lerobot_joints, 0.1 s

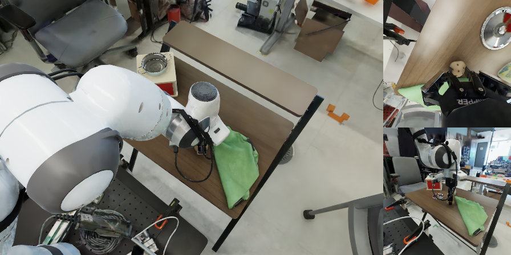R joints -7 36 2 -119 -6 155 49, 578 -47 25, 0 0 -100, 76 65 0, 42. Camera 265 -275 915, 35 30 -89, 65 -76 0
{"j1.pos": -7.1, "j2.pos": 35.9, "j3.pos": 1.8, "j4.pos": -118.5, "j5.pos": -5.6, "j6.pos": 155.1, "j7.pos": 49.0, "grip.pos": 48}

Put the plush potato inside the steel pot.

{"j1.pos": -7.3, "j2.pos": 32.7, "j3.pos": 2.4, "j4.pos": -119.3, "j5.pos": -5.3, "j6.pos": 152.7, "j7.pos": 48.5, "grip.pos": 3}
